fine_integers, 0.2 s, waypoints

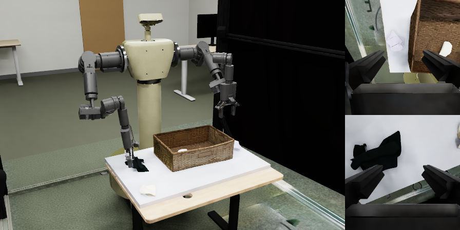R 480 -320 59, 3 11 -99, 90 -43 -2, 76. L 471 289 210, 1 0 -100, 0 -100 0, 75. Camera 1909 -836 874, -83 44 -34, 47 88 0
48045,-32027,5920,-25940,-16360,-1283,7564,47145,28948,20990,-31368,10,-150,7546

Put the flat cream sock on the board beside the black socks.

48122,-27926,7985,-27476,-13543,-1367,7757,47141,28951,20992,-31367,10,-149,7760
